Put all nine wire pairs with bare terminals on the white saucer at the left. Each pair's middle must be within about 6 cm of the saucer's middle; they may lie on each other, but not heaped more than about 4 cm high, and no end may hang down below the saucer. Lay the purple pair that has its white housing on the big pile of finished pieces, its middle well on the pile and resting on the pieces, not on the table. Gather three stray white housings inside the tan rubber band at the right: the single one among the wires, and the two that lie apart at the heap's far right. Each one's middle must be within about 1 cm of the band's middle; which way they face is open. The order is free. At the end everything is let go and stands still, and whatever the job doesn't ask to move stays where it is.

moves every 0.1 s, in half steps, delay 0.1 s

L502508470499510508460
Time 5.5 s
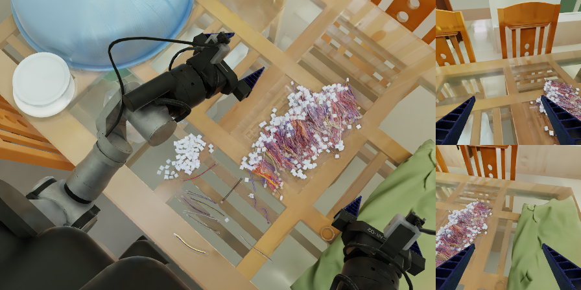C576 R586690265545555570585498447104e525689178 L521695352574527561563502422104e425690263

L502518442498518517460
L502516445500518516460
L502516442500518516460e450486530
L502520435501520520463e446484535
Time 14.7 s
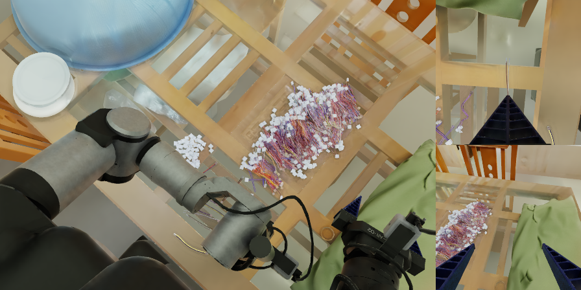C576 R586690264545555570585497448097e525688177 L526735245523596483441500420001e459669292

R480514503490488500460e542490472 L450476540498488501500
R480514503489488499460e551486465 L448482534498488501500
R480514501488488497463 L446486538498486501500
R477514503489488499479 L444490539500488503500
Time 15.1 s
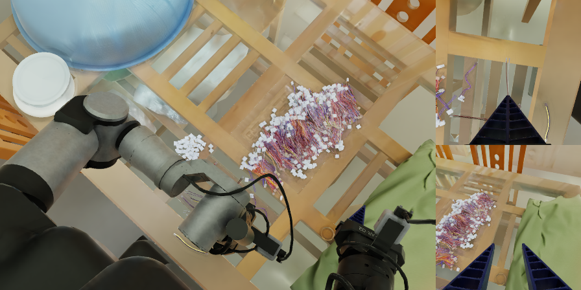C576 R582693265540560569589494455036e532687173 L516732253523596485448499414001e449668299

R480514503489488499493e534486485 L447490540501488502500
R480516503489488499500e540484483 L446492541500486500500
R481516502489488499500 L446492541500486500500
R477516503490488500500 L444492539498488501500
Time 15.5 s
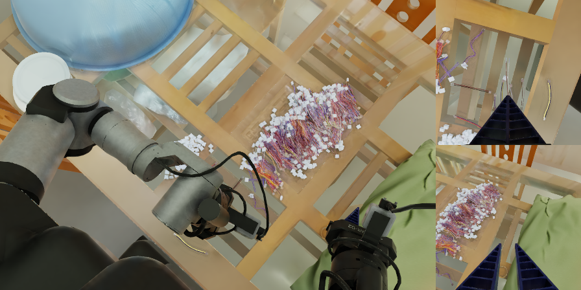C576 R577696265534566567592490463023e537685171 L504730263523597488457499410001e436666304

R478516502489488499500 L446492538498488501500
R478516502487488500500 L446494541500486500500
R480514503487488500500e528486500 L446494538498486501500
R480514503489488499500e532484498 L444494539498486501500
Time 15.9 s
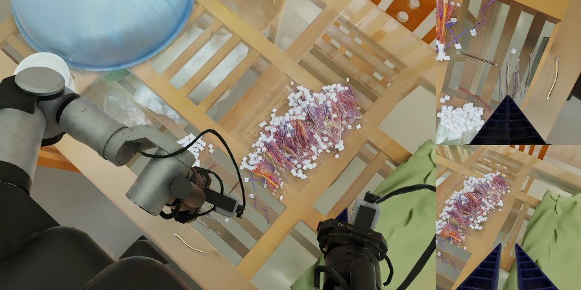C576 R573699266528571564595487472023e540683173 L493729271523597490466498406001e422661307

R480516501489488499500 L448494541500486500500
R478516502489488499500 L446496541500488500500
R481516502489488499500 L444496542498486501500
R478516502490488500500e528484503 L443496540498486501500
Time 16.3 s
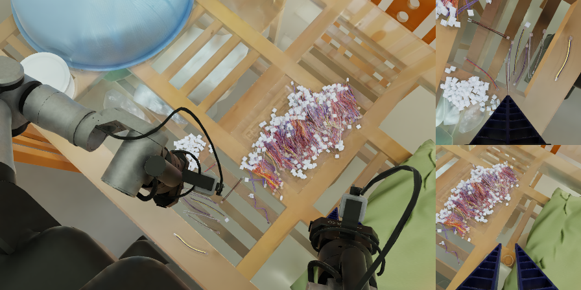C576 R568702266524576561597485481023e545681173 L481728280523597492475498403001e408653309

R480516501489488499500e532482502 L446496541500488500500e436460490
R481516502489488499500 L444496542501486502500e439456487
R478516502489488499500 L446496541500486503500
R480516501489488499500 L446496541498486501500
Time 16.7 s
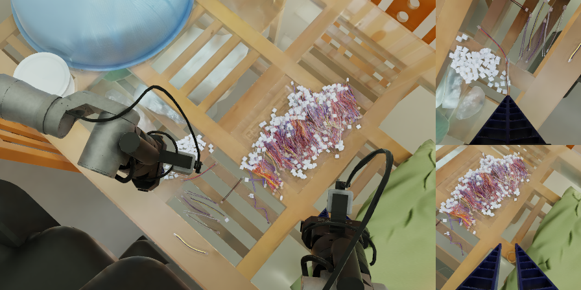C576 R564706266519580557598484491023e550679175 L470727289522597494485498401001e395643307

R478516502487488500500e532478511 L444498545500486500500
R481516502487488500500e537474509 L442500543501486502500
R484516502489488499500 L442500543500486503500
R480516503489488499500 L442498543500486503500
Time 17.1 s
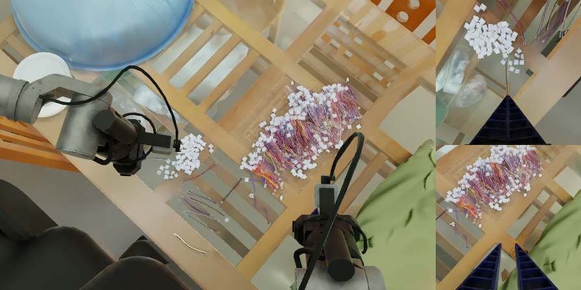C576 R560709266514585551599483501023e554675177 L458726298522597496495497400001e387629305

R478516502489488499500 L442498546502486503500
R477516503490488500500e528476513 L442498543501486502500
R478518502490488500500e534470514 L441500545500486503500
R486516501489488496500 L442500546500486503500
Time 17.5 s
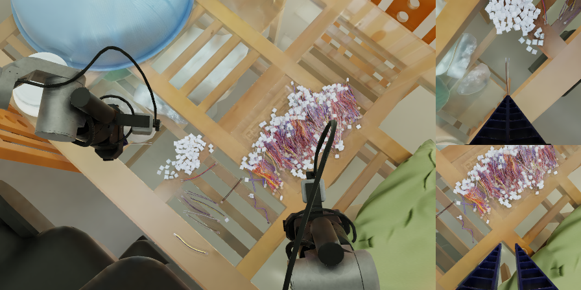C576 R555712267510589545598484510023e557673181 L447726307521598498505497400001e384615303

R480516501489488499500 L444500545500486503500
R478516502487488500500e519478523 L438500544500486503500
R478516502489488499500e524474524 L439500546501486502500
R484516502490488497500 L439502546502486503500
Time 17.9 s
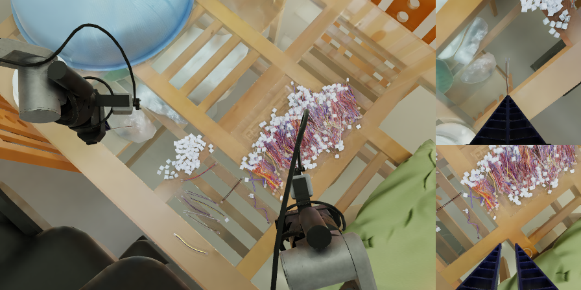C576 R551716267507592539597484520023e560669185 L436725316520598500514497401001e386604302

R480518501489488499500 L438502544501486504500
R478518502487488500500 L441500545500486503500
R477518503488488502500e518474529 L441500547501486502500
R480518503489488499500e521468529 L438500547502486503500
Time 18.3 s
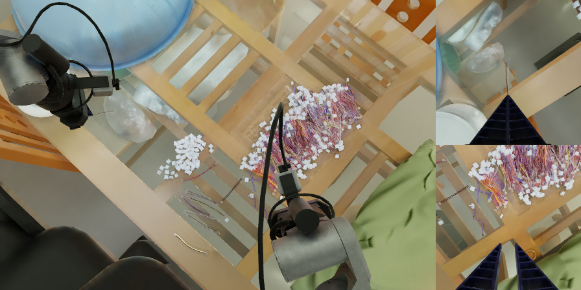C576 R546719267504595532595486529023e562667190 L424725324519598502524497403001e387600301

R488516502489488496500 L436500545501486504500
R480518501489488499500 L439500546500486503500
R478520502489488499500 L440500550501484502500
R478518502490488500500e508478532 L441502547502484503500
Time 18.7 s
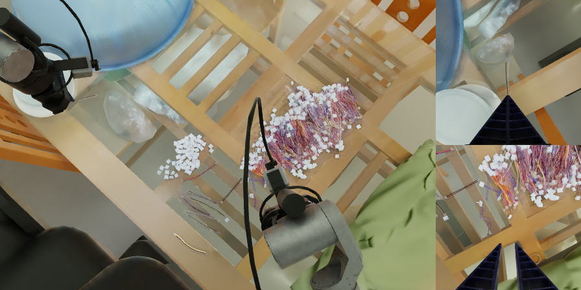C576 R543723267503597524591488538023e563663196 L412725333517598503533497406001e387599301

R480518501488490502500e511472533 L442502546501486504500
R487518503488490497500 L444502545500486503500
R481520502489488499500 L443500548501486502500
R478520502489488499500 L441500547501486502500
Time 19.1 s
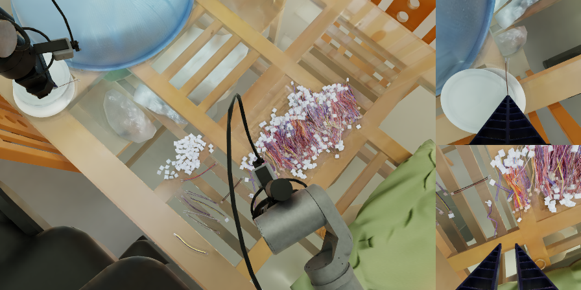C576 R538727268501599517588491547023e563660202 L401726342515599505543498410001e385603301

R480522501489488499500e496482534 L442502546501486502500
R480520501490488500500e498478532 L447502542501488502500
R496512501493494498500 L467502529501492502500
R490516503493494498500 L474502526501494502500
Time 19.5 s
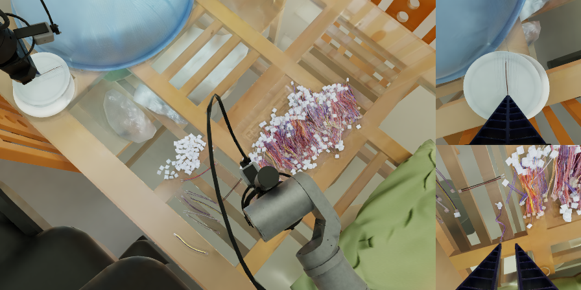C576 R535731268500600510584495554023e562658208 L390726350513599506551499414001e384608302

R484522502492492499500 L476502524500494500500
R486524501493492501500 L475502523501494502500
R490518500494494499500e497488518 L481502521503494500500
R492514499494496499500e499484518 L487502516
